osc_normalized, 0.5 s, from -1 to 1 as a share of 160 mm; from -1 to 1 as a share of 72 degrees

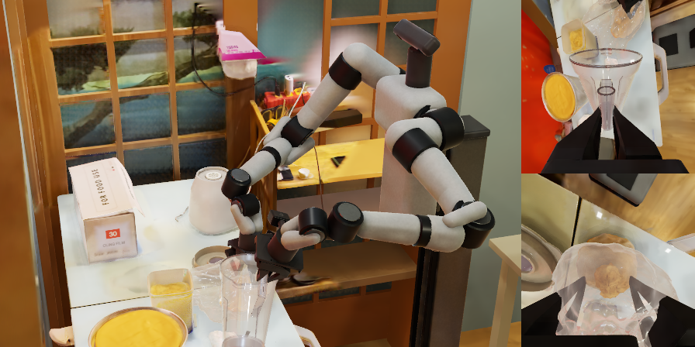R 429 25 61, 10 4 -99, -39 92 -1, 68. L 473 319 256, 28 -39 -88, -92 15 -36, 16. Camera 890 1701 1203, -26 -86 -44, -96 28 0

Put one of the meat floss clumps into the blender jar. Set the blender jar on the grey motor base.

[0.000, 0.000, -0.013, 0.003, 0.003, -0.003, -0.55, -0.003, -0.017, 0.004, 0.000, 0.000, 0.000, 1.00]
